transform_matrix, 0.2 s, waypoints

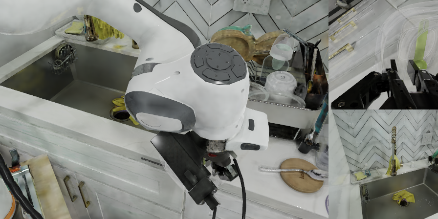R 463 -193 64, 25 17 -95, -4 99 17, 23. Camera 166 -468 562, 40 65 -64, 85 -52 0
matrix: -0.967 -0.039 0.253 0.463 0.004 0.985 0.170 -0.193 -0.256 0.166 -0.952 0.064; gripper: 0.023

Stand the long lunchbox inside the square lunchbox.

matrix: -0.966 -0.037 0.256 0.462 0.006 0.986 0.168 -0.193 -0.259 0.164 -0.952 0.067; gripper: 0.024
